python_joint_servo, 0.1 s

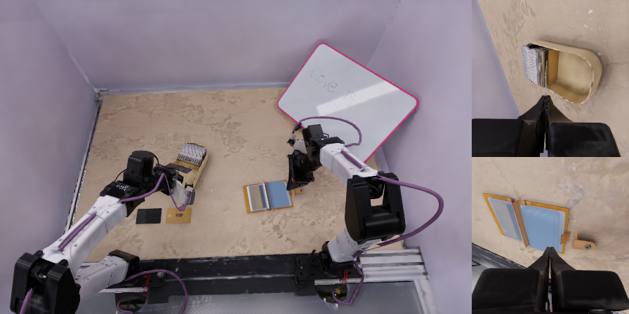R joints 6 95 58 -45 -22 5, 262 -211 50, 7 38 -92, 7 -92 -37, 0. L joints -20 67 39 -19 20 91, 302 170 119, 47 -54 -70, -69 26 -67, 0. Camera -86 -27 938, 47 0 -88, -4 -100 -2
right.servo_j([0.112, 1.654, 1.009, -0.786, -0.382, 0.079])
right.gripper.move(0.000)
left.servo_j([-0.347, 1.169, 0.679, -0.331, 0.347, 1.583])
left.gripper.move(0.000)

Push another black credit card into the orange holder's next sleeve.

left.servo_j([-0.379, 1.188, 0.806, -0.447, 0.358, 1.379])
